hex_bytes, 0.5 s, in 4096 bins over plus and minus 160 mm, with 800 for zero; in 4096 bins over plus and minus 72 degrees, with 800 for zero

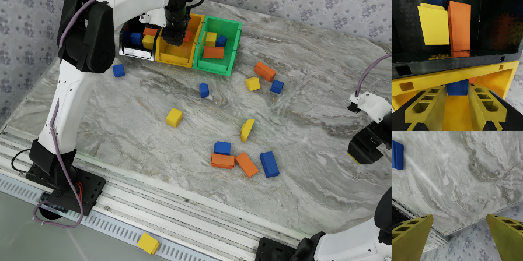R 398 576 249, 0 100 0, 82 0 57, 92. L -64 651 662, -5 93 36, 23 -34 91, 30. Camera 704, 0 90 44, 100 0 0

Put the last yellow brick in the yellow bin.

8008008008008008000008038028027FD8048028F0
